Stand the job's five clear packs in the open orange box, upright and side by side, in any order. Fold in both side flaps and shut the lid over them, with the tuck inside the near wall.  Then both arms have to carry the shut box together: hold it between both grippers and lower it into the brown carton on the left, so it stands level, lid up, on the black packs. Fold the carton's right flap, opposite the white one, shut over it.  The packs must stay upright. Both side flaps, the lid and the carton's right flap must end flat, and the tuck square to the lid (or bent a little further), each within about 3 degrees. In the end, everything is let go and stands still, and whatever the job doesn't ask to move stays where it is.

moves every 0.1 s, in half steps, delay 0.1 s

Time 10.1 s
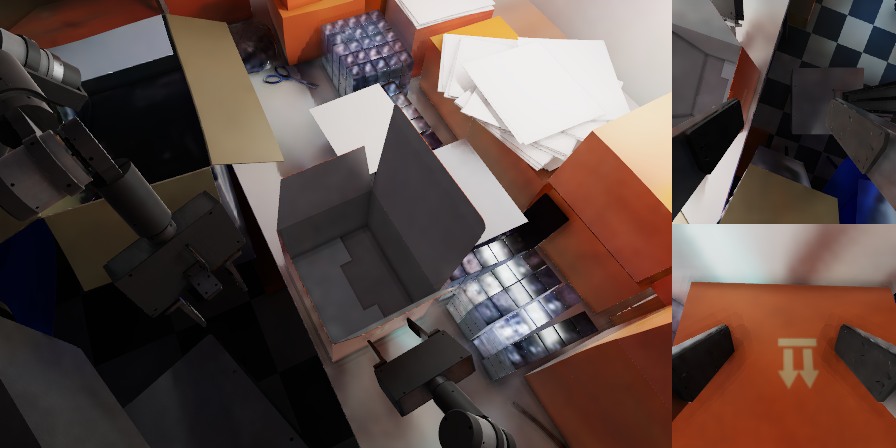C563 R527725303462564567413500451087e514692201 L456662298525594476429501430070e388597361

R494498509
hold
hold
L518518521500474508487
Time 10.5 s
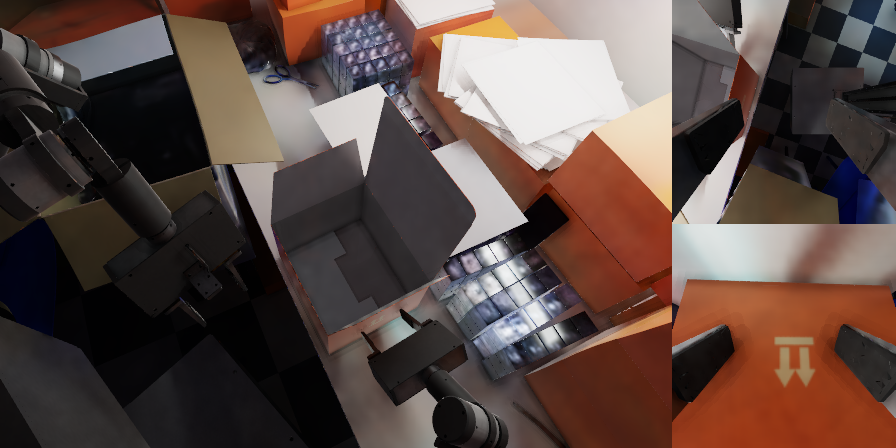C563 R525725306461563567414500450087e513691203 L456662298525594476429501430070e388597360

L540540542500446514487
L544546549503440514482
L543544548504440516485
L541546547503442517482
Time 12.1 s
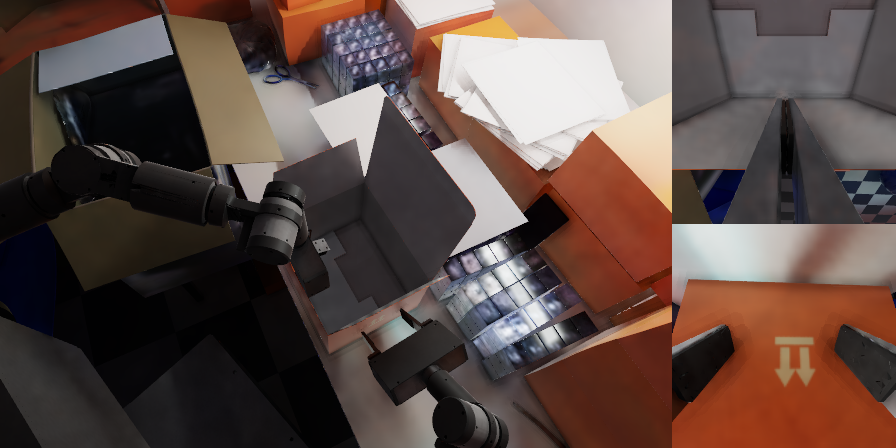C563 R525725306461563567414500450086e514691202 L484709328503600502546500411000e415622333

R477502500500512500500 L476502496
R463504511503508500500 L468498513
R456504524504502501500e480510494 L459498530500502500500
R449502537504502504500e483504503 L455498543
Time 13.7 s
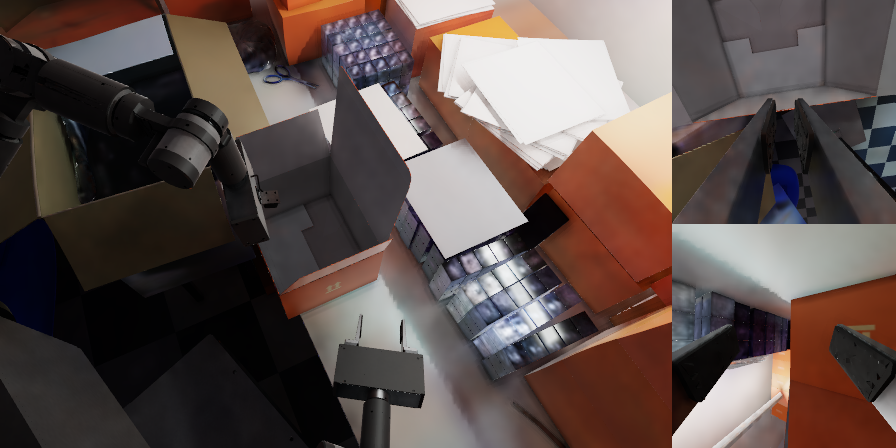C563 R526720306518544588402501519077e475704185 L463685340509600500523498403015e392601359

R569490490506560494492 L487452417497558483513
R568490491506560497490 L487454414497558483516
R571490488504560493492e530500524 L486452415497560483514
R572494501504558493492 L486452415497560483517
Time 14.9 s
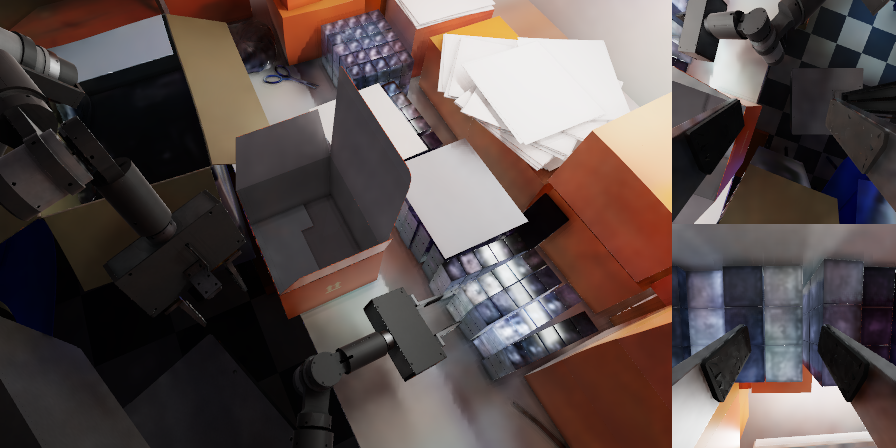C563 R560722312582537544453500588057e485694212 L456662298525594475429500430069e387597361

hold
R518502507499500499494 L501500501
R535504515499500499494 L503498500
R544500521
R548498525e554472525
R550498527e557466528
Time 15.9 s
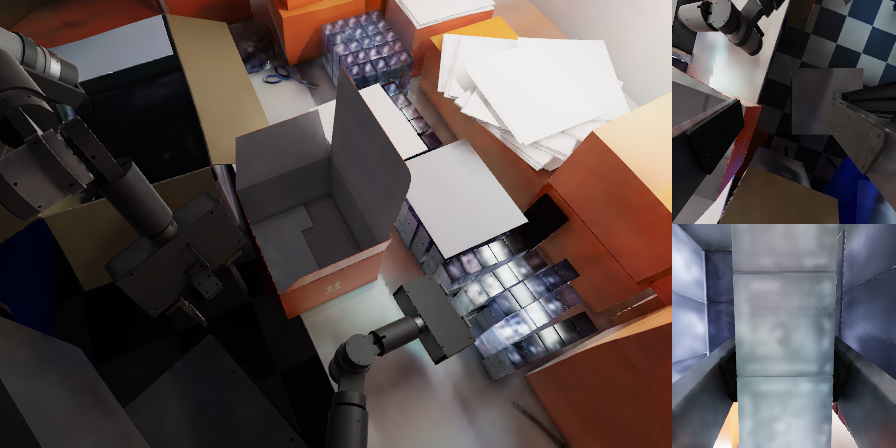C563 R575722319582537543453501588043e498686220 L457662298525594475429500430069e387597361

R499500501500500500460
R500500500500500500460e508496500
hold
hold
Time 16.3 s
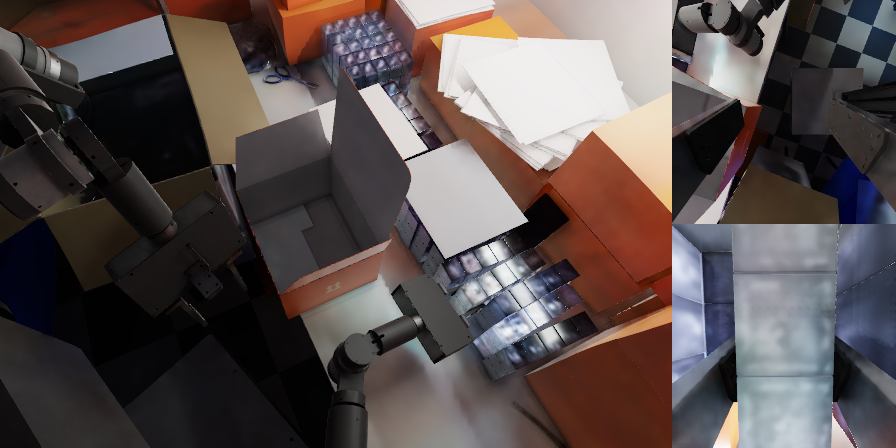C563 R574723320582537543453501588043e498685220 L457662298525594475429500430069e387597361

hold
hold
R496472499
R490444496
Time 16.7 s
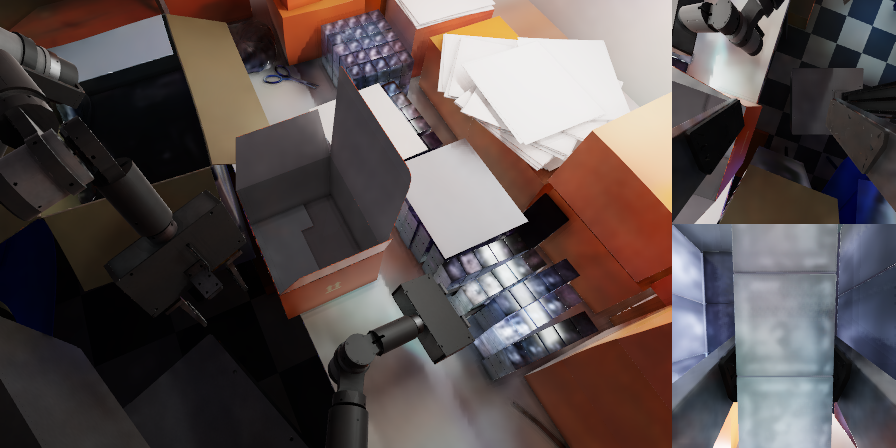C563 R574721320582538543453501588043e499685220 L457662298525594475429500430069e387597361

R493406496
R497380497
R497378497501498501490e544478504
R493384496501494501490e555474501
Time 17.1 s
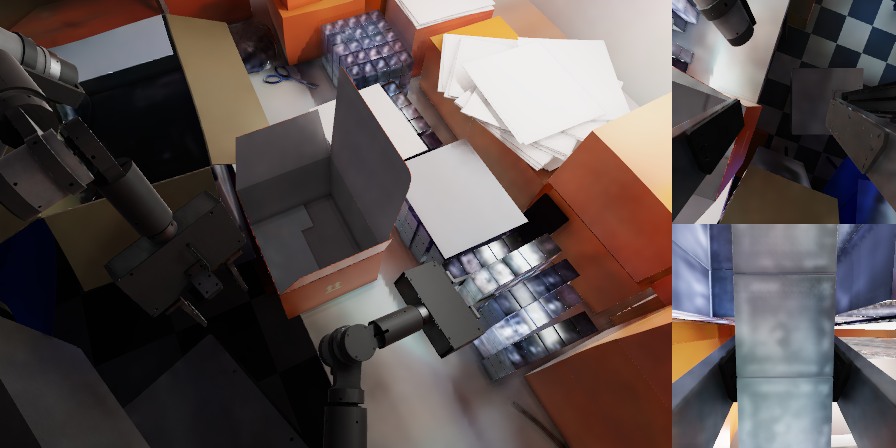C563 R573700319582538544453501588043e500686219 L457662298525594475429500430069e387597361

R483420477500478500490
R472452463500464500490
R459486451501452501490
R453506442501444501490e549544363
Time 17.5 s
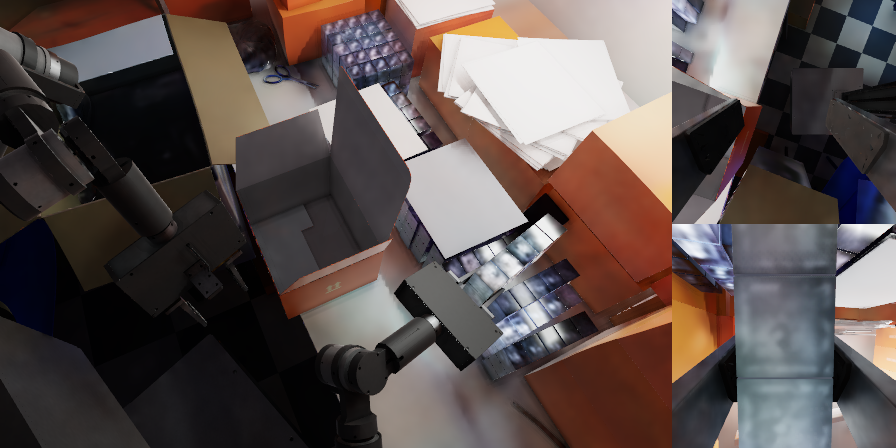C563 R568684313571537560435501576043e509688209 L457662298525594475429500430069e387597361

R446512432499442501490e555524351
R438508427497440500490
R428510417499440501490
R421508410500440503490
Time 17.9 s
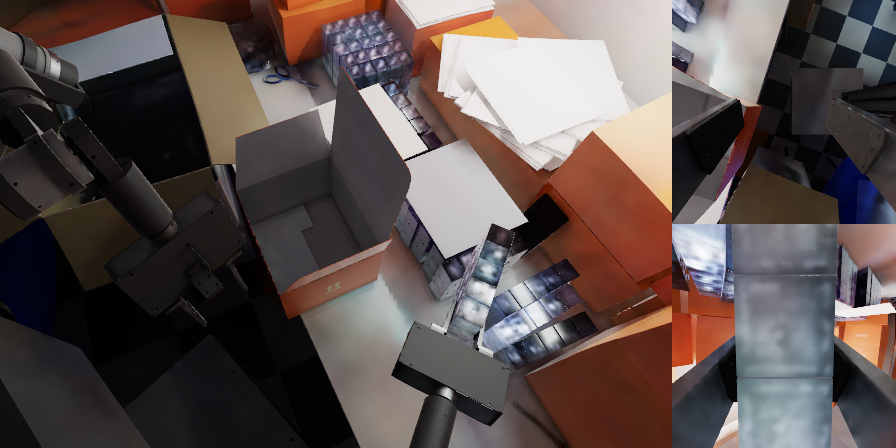C563 R556684299537537585408501540043e520692178 L457662298525594475429500430069e387597361

R409508410499440501490
R396508411497440503490e531426364
R388508414497442503490e519426392
R380506417499442504490
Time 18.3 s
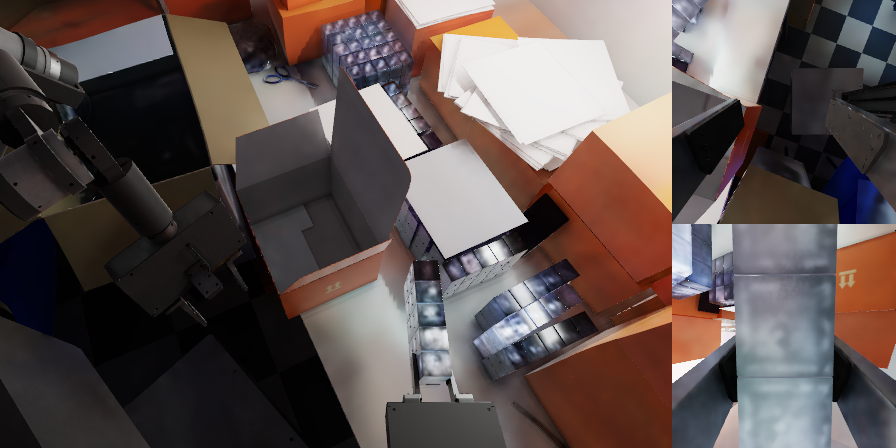C563 R536684279496537593400502494043e528680147 L457662298525594475429500430069e387597361

R370506433497442506490
R357504448497442506490
R354502479497448503490e504530544
R357502508497454503490e509542576
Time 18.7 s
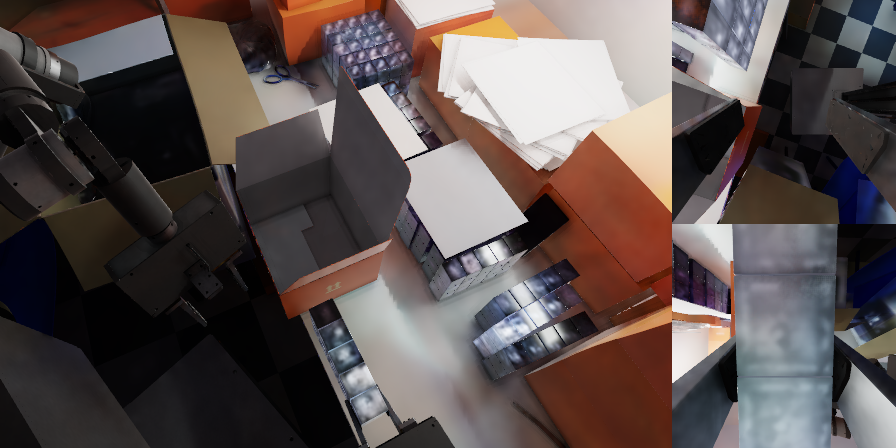C563 R508685267457538582412501453043e531673140 L457662298525594475429500430069e387597361

R369502541499466501490
R383502567499478501490
R386500575500482500490
R386500575500482500490
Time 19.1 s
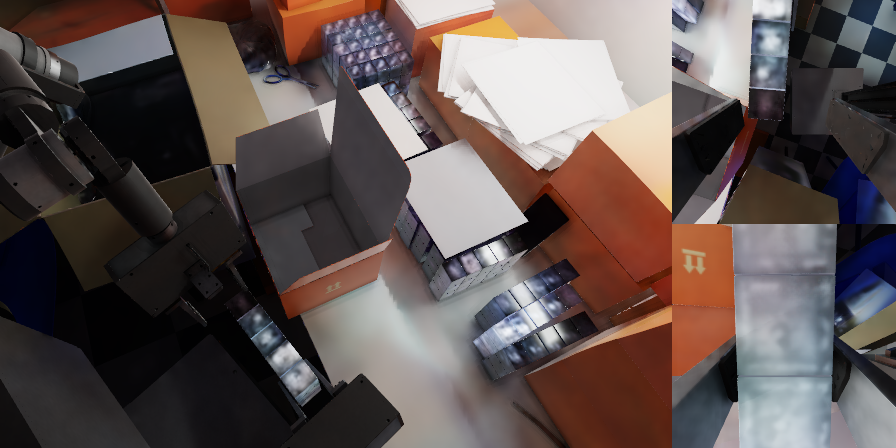C563 R481685277439538570425500434043e533680160 L457662298525594475429500430069e387597361

R434500541500488500490e482524575
R479502507e485516518
R492504497
R494504494
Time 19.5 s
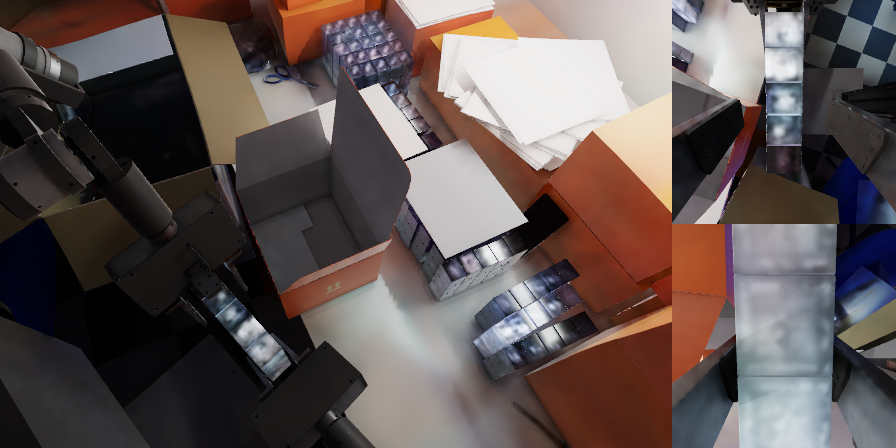C563 R470685285435538566429501430043e531684174 L457662298525594475429500430069e387597361

R496504496
R494504497
R496502499
hold
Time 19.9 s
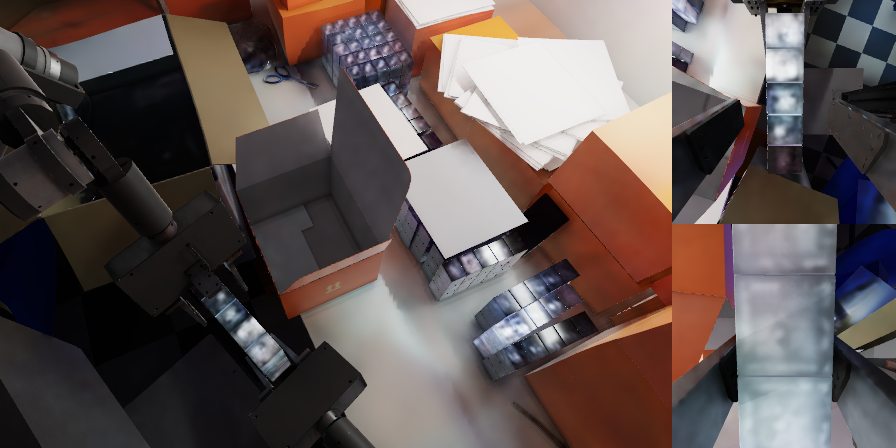C563 R470685285435538566429500430043e531684174 L457662298525594475429500430069e387597361

hold
hold
L497530503499500499491
L494558506497500497491
L497560503499500499490
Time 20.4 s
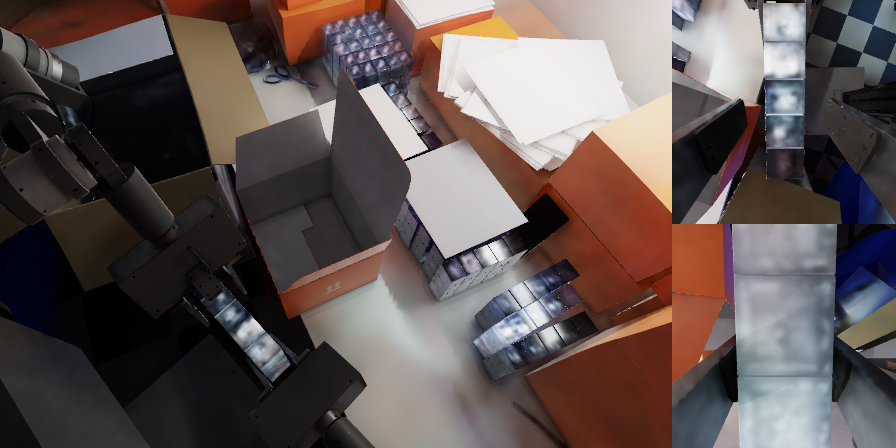C563 R470685285435538566429500430043e531684174 L456667298525593475429500430063e387598362

L500556500499500499492
L500532500500500500473
Re493508499 L500506500500500500475
Re493508499 L500500500500500500488
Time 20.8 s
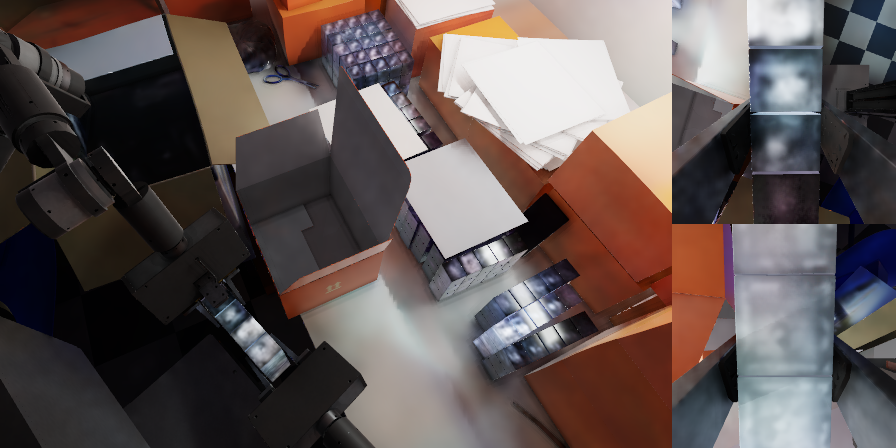C563 R470685285435538566429500430043e531684175 L455676299525593475429500430043e387603364

L500500500499500501488
L500500500500500500488
hold
hold
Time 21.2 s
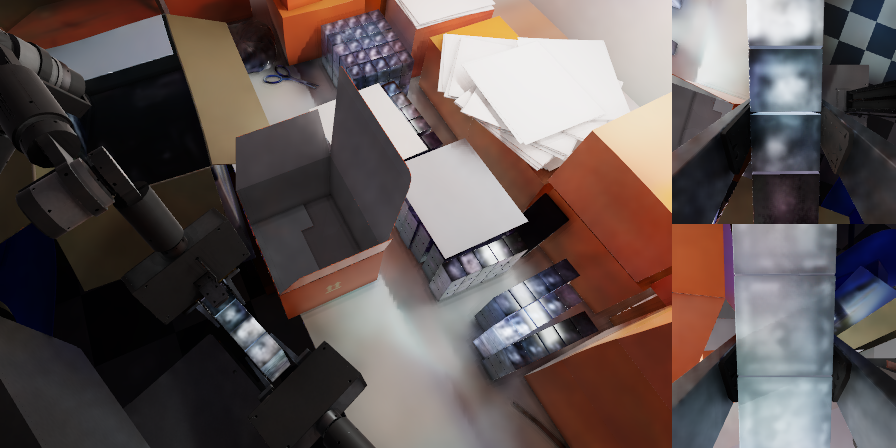C563 R470685285435538566429500430043e530685175 L455676299525593475429500430043e387603364

hold
hold
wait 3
R500500500500500500521
R500500500500500500521
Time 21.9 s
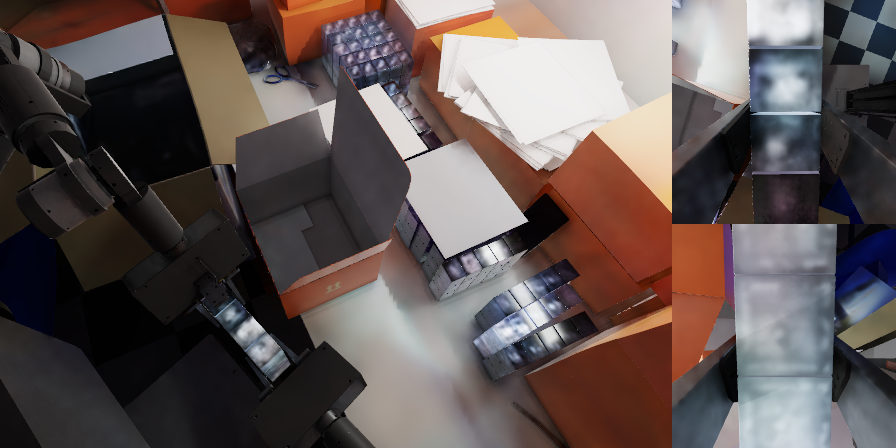C563 R470685285435538566429500430047e530685175 L455676299525593475429500430043e387603364

R500500500500500500513
hold
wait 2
R534500469500502500500
R568500438
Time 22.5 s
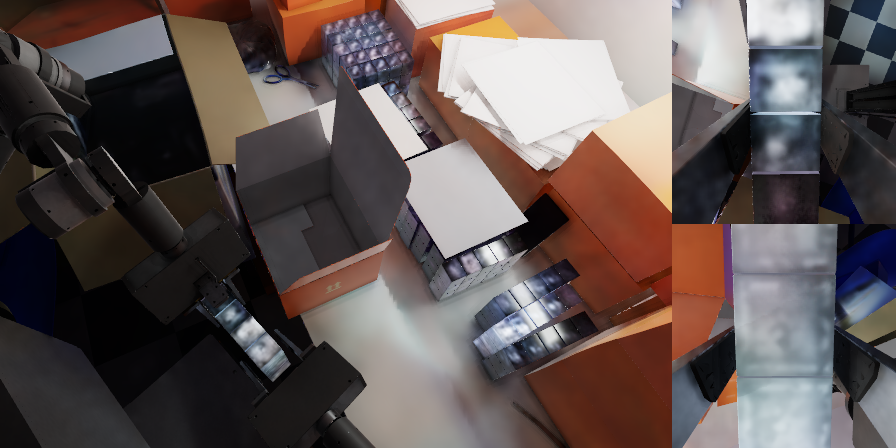C563 R471684284435538566429500430064e530685173 L455676299525593475429500430043e386603365

R597516456499518501500 L476478544499478501490
R616528480499532501500 L449456588500456503490
R633538500500542500500e467510431 L455452596501450501490
R646546518500550500500e460518449 L469458591501450501490
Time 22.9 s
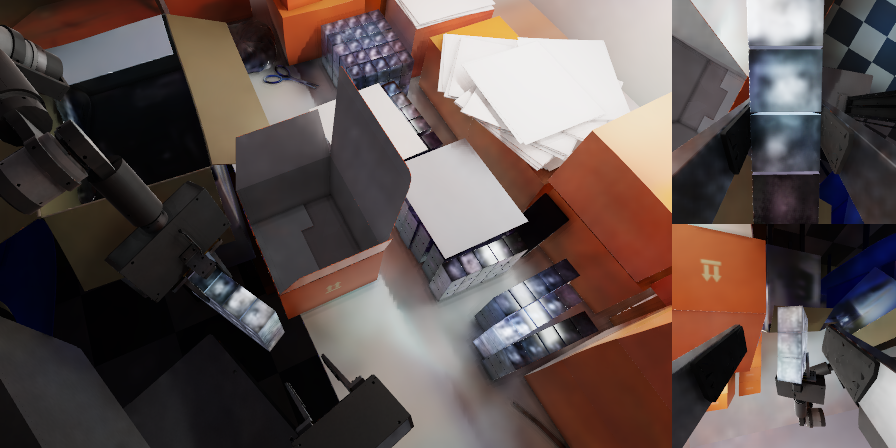C563 R493688277447537576418500442064e529683156 L449670310529594480446499416043e377599369

R639548525500554500500 L497472579501448501490
R632544529500554500500 L521484569501448501490
R620540538500554500500 L543494562500448500490
R612536543501556499500 L557500556501446499490
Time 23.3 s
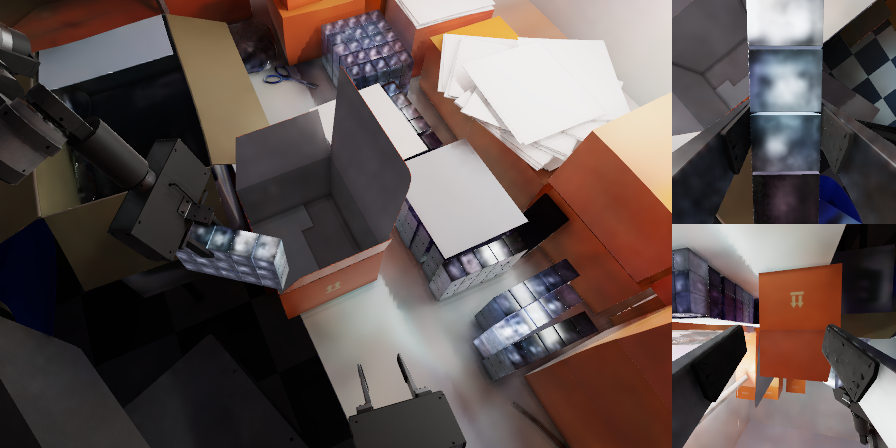C563 R523698283482538591402500480064e520688151 L450665327534594493483499401043e370594369

R601534544501556499500e404574568 L568502548503450500490
R591534542501556499500e384574594 L574502542500454500490
R578532521500558500500 L585504531500462500490
R568530503500558500500 L593506522500468500490
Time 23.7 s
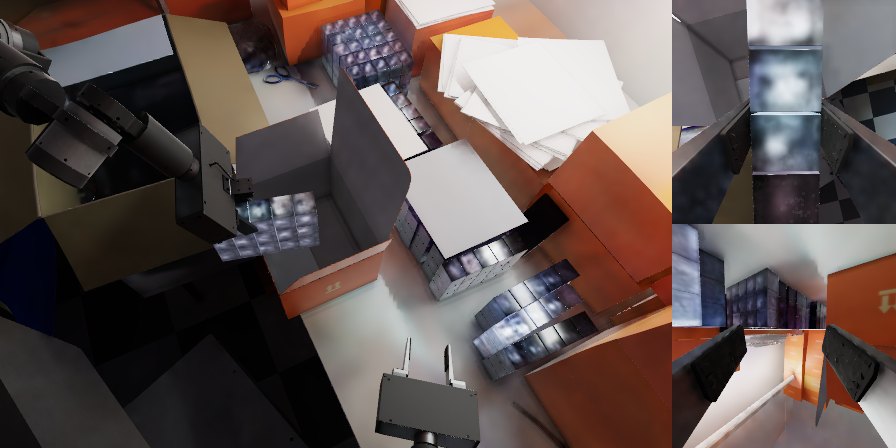C563 R546706291523537590403501524064e500700165 L466665337534594507521499402043e380591362

R558532476500556500500 L599510517500472500490
R547530453500556500500 L603510512501474501490
R539530440500558500500 L558506504501486501490
R535530433500558500500e404480543 L510504496
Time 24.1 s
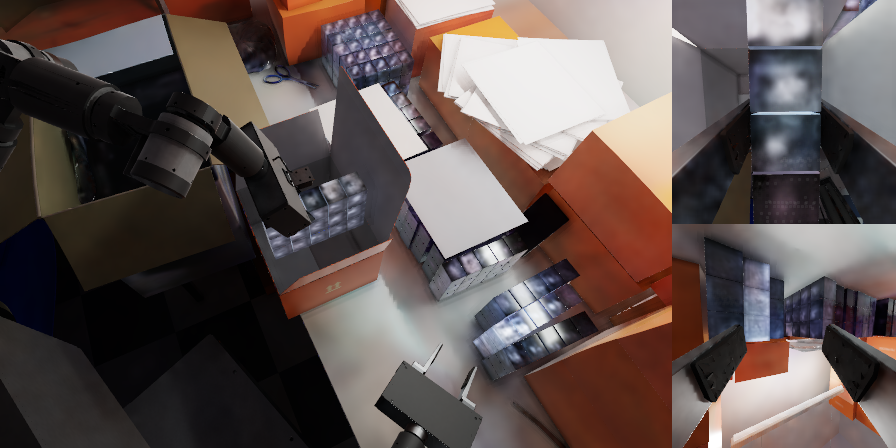C563 R559712284560537571423501564064e472704180 L486666341532594514541500409043e397594349

R539530455499550501500e482492521
R548528477497544497500
R557530514499536499500
R564528546497528497500e582496568
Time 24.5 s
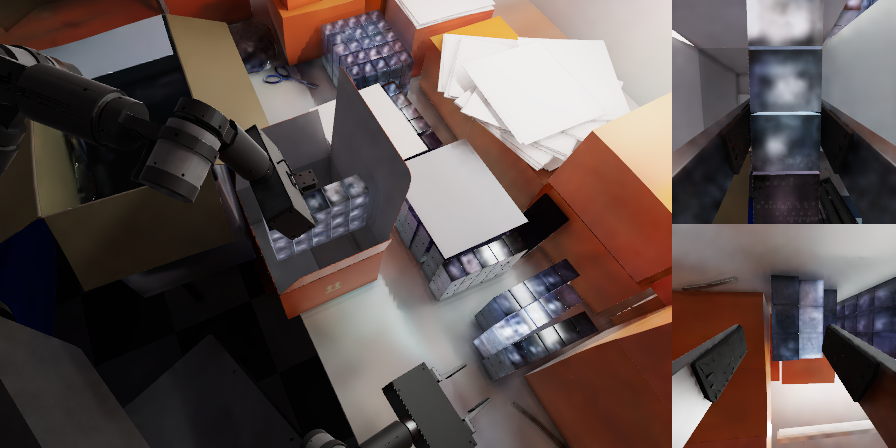C563 R568720277581538544453500588064e465702189 L487667341531594514541500409043e398594347

R538510532499514499500e557496539
R511494506
hold
hold
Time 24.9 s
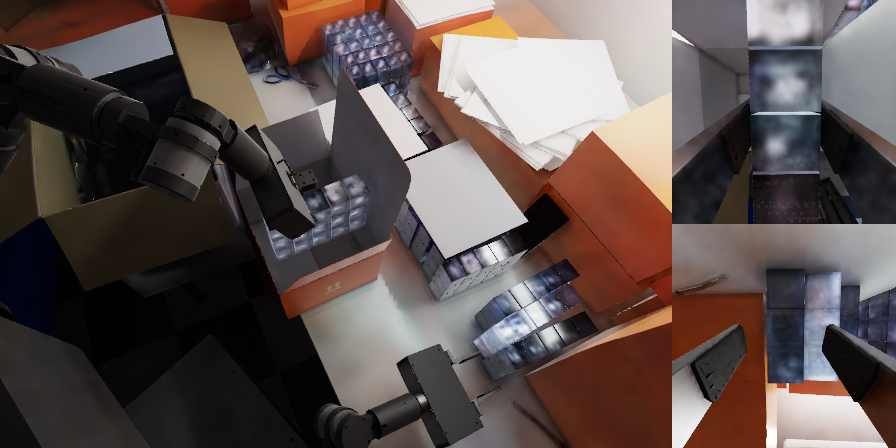C563 R575722282585538536461500592064e474701197 L487667341531594514541500409043e398595348

hold
R518500507500500500493 L499522499
R537500514501500499493 L494544497497500500490
R547498518e566498504 L496570499
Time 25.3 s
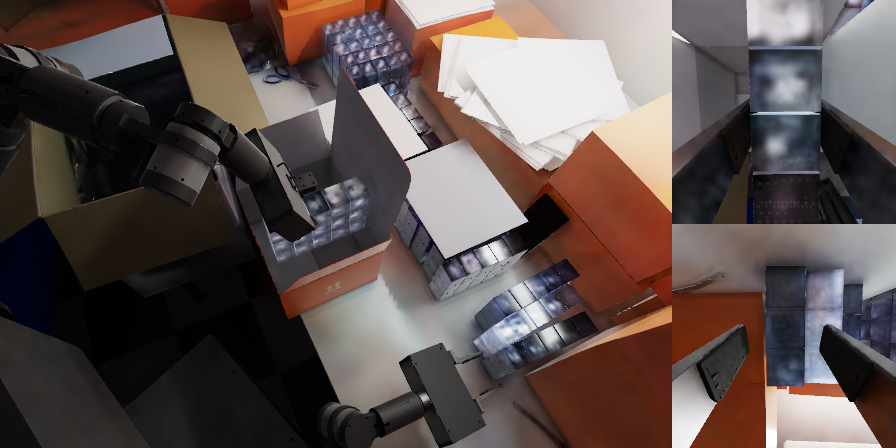C563 R577722283585538536461500592059e476701198 L486670341531594514541500409043e398596348

R550496521e578496504 L500590500
R554496520 L500600500
R555498521 L500602500
R530496515500500500472 L499600499
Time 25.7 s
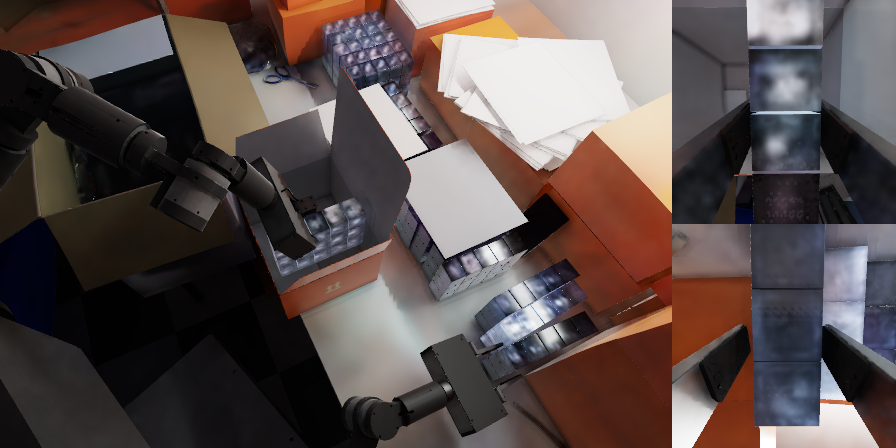C563 R588722287586537536461501592058e489700200 L486689341532594513542499409043e400603351

R506496506500500500472e530496493 L500596500
R499500501500500500460e531498486 L500578500
R501502499500500500460 L499562499
R500500500500500500460 L499538499
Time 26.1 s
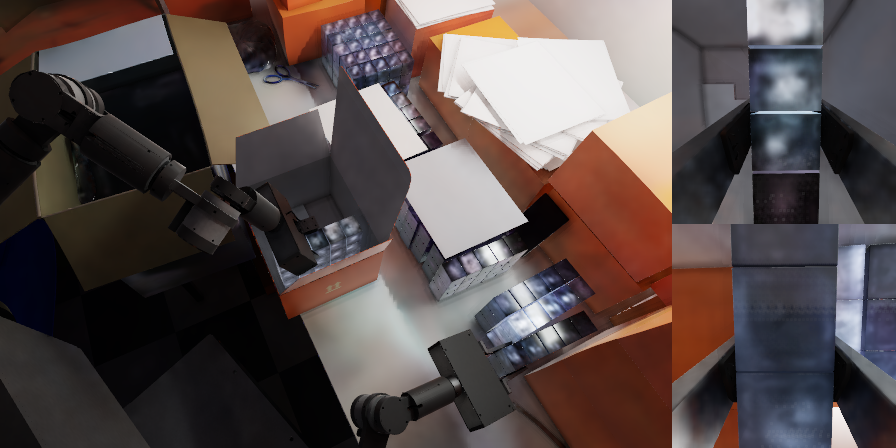C563 R590722289585537536461500592043e495699200 L486708342531594514542499409043e403611352

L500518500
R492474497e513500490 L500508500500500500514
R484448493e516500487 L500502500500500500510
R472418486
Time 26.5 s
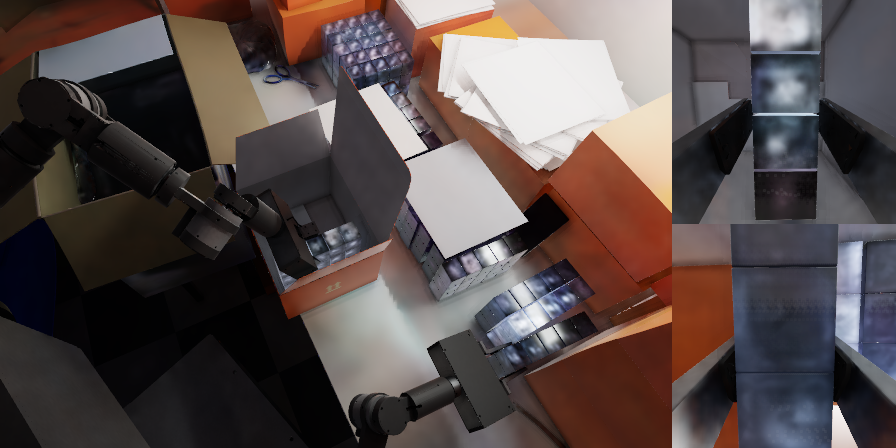C563 R589719288585538536461500592043e496699199 L486712341531594514542499409053e404613352

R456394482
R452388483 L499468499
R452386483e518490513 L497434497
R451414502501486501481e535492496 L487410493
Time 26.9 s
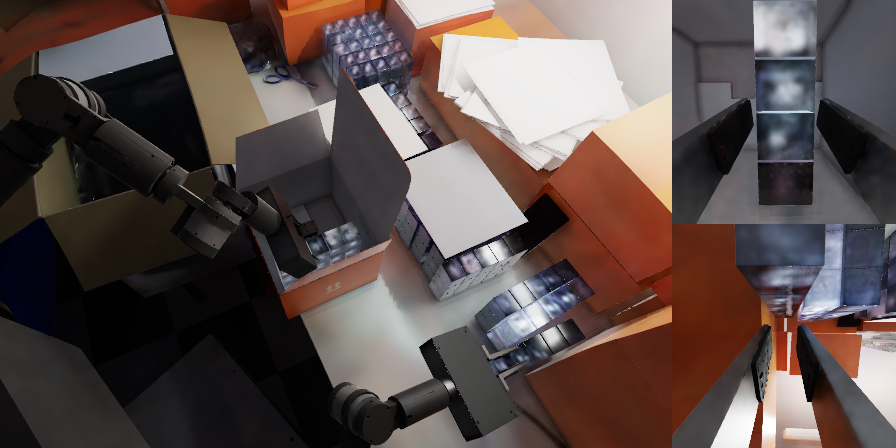C563 R580696284586537536461501592010e494699200 L486707341531594514541500409053e403610352

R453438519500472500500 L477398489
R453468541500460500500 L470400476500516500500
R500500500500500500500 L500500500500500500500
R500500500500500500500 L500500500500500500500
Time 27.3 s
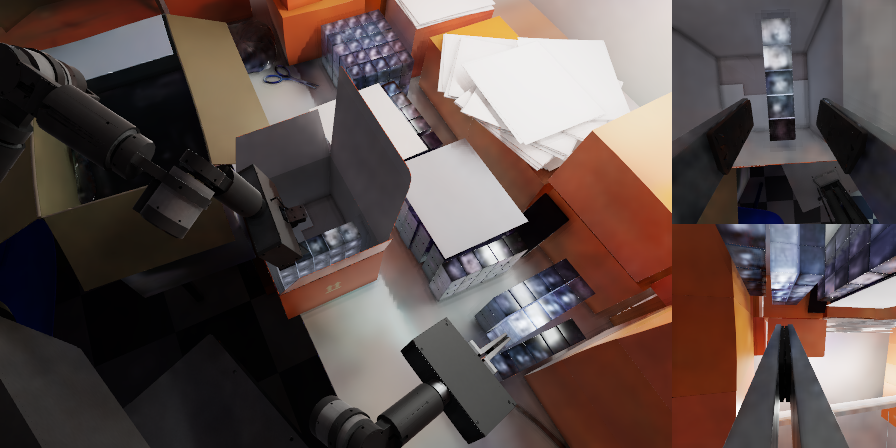C563 R572684288578537550446500584000e499698198 L482690338532594512538499408053e397600354

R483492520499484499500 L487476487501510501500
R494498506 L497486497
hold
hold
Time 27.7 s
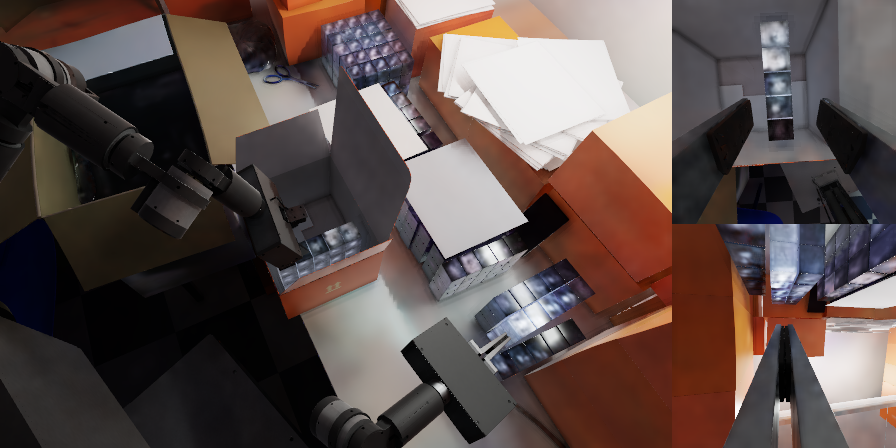C563 R571683289577537552443501582000e498698198 L482688337532594512536499407053e396600354

hold
R490528487500508500521 L491474489500510500500
R480552472500514500521 L480450477500518500500
R476562468499516501527 L472436460500536500500
R477560466499516501521e489510469 L466432446500552500500
R483560472499512501519e500508466 L463436444499554499506
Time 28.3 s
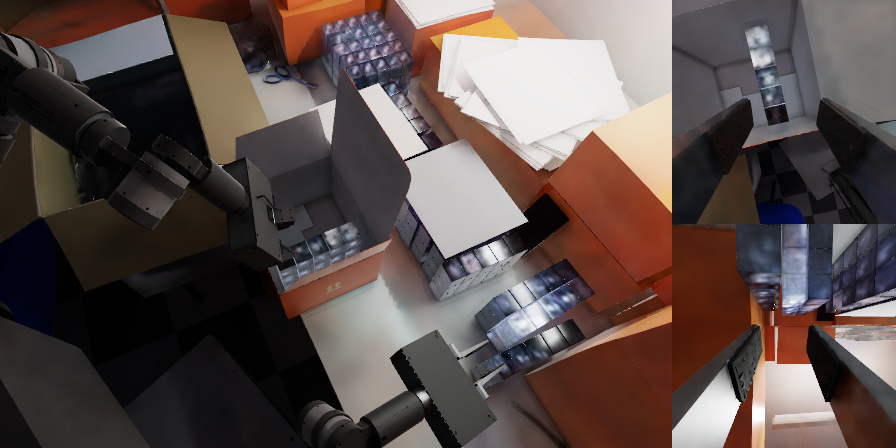C563 R567694283582537544452500588039e493701193 L477678331533594505515500401053e392596356

R489560475497510500515 L462442439499554499506
R493560482499508499510 L460454438499554499506
R500560489500506500507 L457464435500554500500
R506558494e514502477 L457476432500554500505
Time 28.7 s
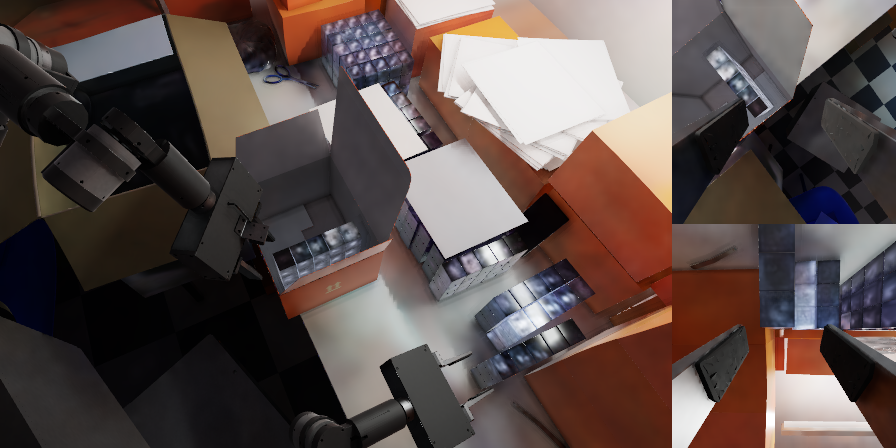C563 R565707278585538538459500591062e491702187 L468667317533594490472500404062e386595360

R508558497e520500477 L456486428500554500500
R511560497 L455490429500554500500
R511558497 L455490429499554499500
R506532497 L474496460499530499500
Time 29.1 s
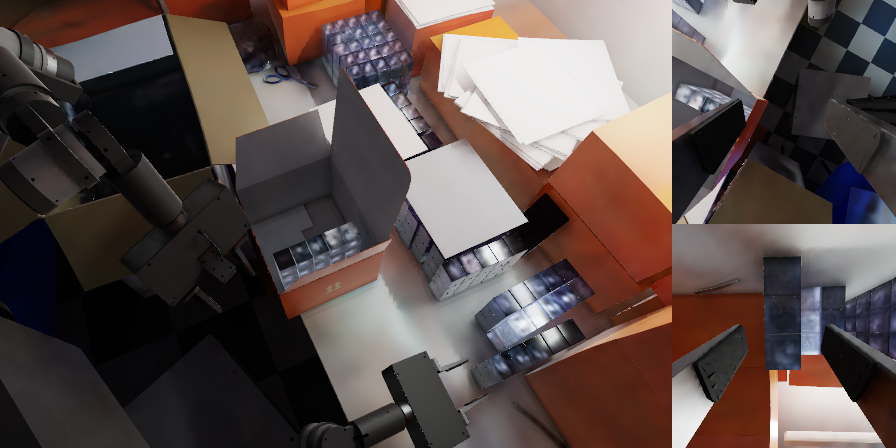C563 R567720278585538537460500592062e493702184 L458663302526594478435500424066e386596361

R500506500 L494500492
Le499490496
Le499490496
hold
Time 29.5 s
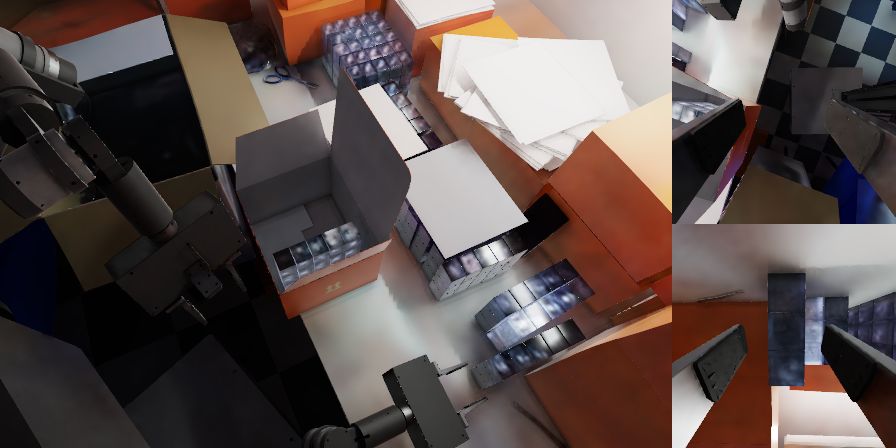C563 R568723277585538536460500592062e494703183 L456663298524594475429500430066e387596361

hold
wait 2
R516498507
R528496514499498499500
R533494518
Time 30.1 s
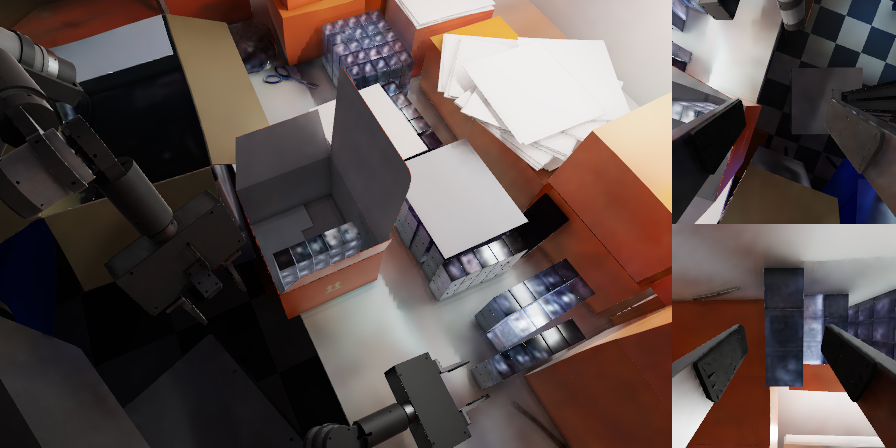C563 R569722279585538537460500592062e495702184 L456662298524594475429500430066e387596361

R537496520
R540496520501498499500
R542498520
R545498520
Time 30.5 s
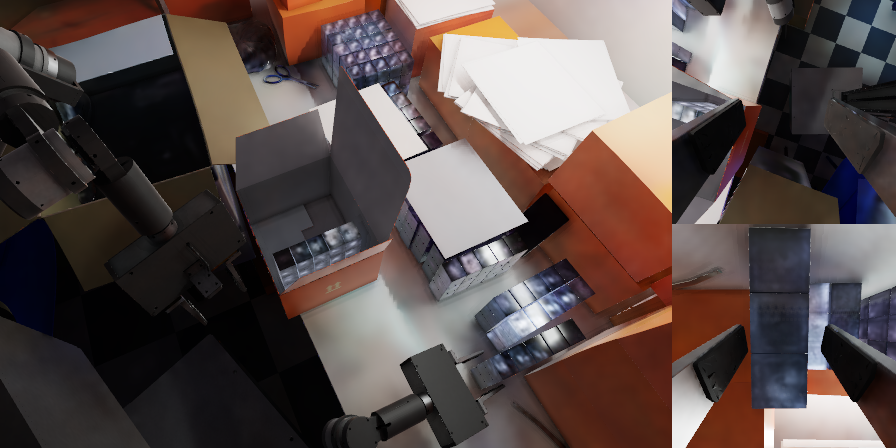C563 R577722283585537538458501591062e500700187 L456662298524594475429500430066e387596361

R545498520
R525498511501500501468
R506498503501500501468
R500500500500500500488
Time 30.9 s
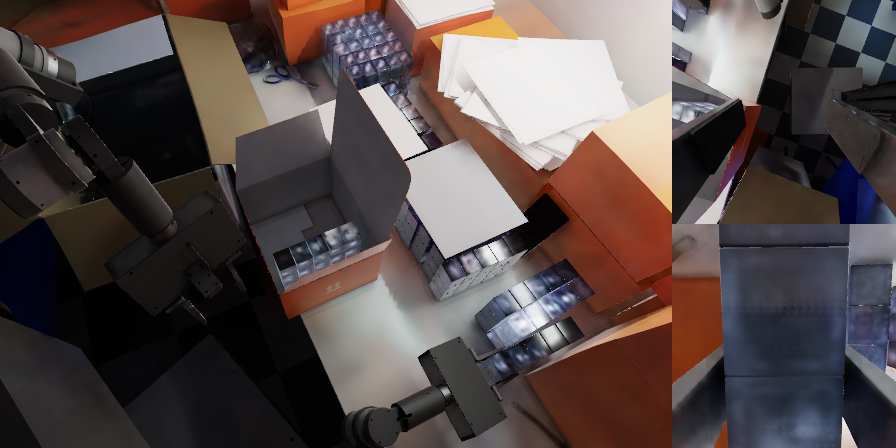C563 R585722286585537538459500591043e504698191 L456662298524594475429500430066e387596361

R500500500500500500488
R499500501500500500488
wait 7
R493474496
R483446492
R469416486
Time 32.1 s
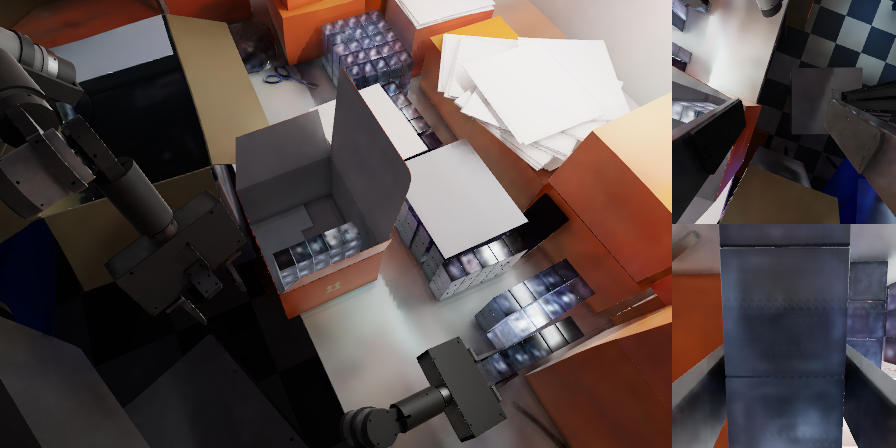C563 R583718285584538538458501591043e504699191 L456662298524594475429500430066e387596361

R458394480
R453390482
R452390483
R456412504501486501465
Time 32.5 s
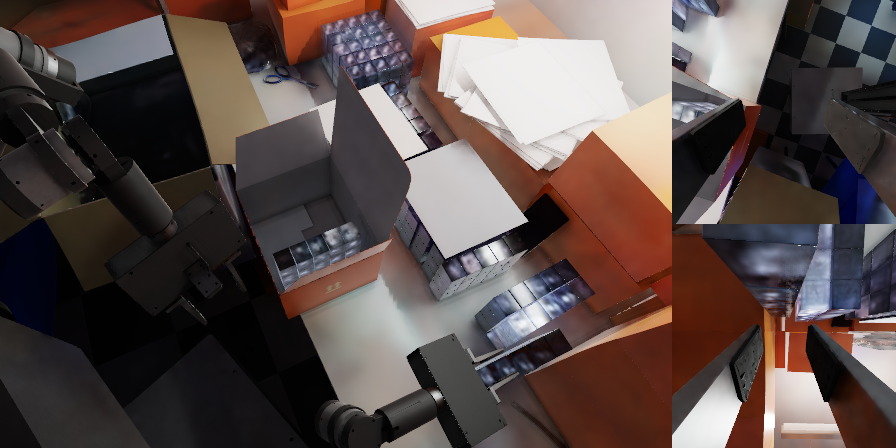C563 R575695281585537538459501591034e502699193 L456662298524594475429500430066e387596361

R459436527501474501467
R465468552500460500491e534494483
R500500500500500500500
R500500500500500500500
